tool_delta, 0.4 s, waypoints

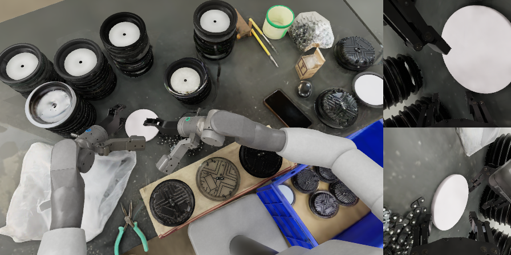R -126 752 254, -72 66 22, -62 -76 22, 62. L -237 756 306, 22 67 71, -19 74 -64, 44. Camera 790, -1 95 32, 100 1 0

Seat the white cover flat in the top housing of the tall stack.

R493502503502499499501 L506500500500500500501
